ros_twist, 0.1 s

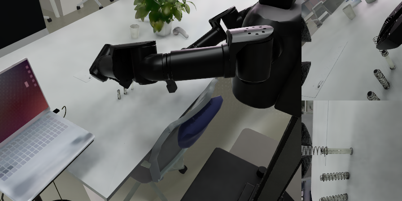R 611 -7 84, 85 15 -50, -17 99 0, 15. L 684 91 173, 54 -65 -54, 17 71 -68, 32. Camera -136 901 945, 43 -62 -66, -82 -57 0

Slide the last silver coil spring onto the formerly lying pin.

right_twist: {linear: {x: 0.000, y: 0.003, z: -0.084}, angular: {x: 0.00, y: 0.00, z: 0.00}}
right_gripper: {position: 0.011}
left_twist: {linear: {x: 0.000, y: 0.000, z: 0.000}, angular: {x: 0.00, y: 0.00, z: 0.00}}
left_gripper: {position: 0.032}
